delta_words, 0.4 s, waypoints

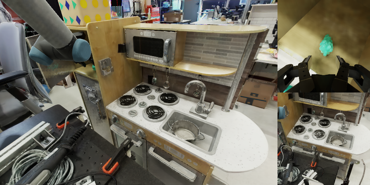R -299 266 742, 15 82 56, 99 -11 -11, 54. Camera 578, -3 54 84, 100 5 0

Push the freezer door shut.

R left 29 up 16 near 62 tipaway 2 cw 12 tipleft 5 open 1
